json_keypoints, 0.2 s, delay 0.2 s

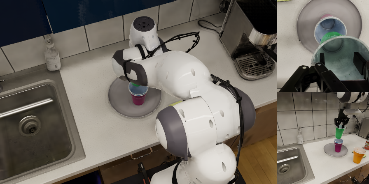R 523 -24 388, 18 -2 -98, 2 100 -1, 53. Camera -188 245 1427, 50 -19 -85, -35 -94 0
{"arm": {"points": [501.8, -22.4, 505.9, 522.5, -60.9, 388.3, 524.0, 12.2, 387.4]}}

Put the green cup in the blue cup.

{"arm": {"points": [503.5, -29.4, 505.0, 518.2, -65.8, 385.8, 517.6, 7.8, 386.0]}}
